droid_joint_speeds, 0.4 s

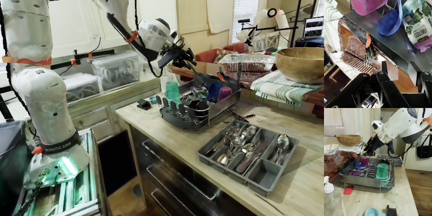R joints 25 13 -10 -119 -83 164 51, 674 191 261, 74 -11 -66, -40 72 -57, 34. Camera 172 -647 495, 30 84 -44, 92 -38 -10

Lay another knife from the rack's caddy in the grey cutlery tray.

[0.18, 0.18, 0.05, 0.18, -0.43, -0.14, 0.49, 0.60]
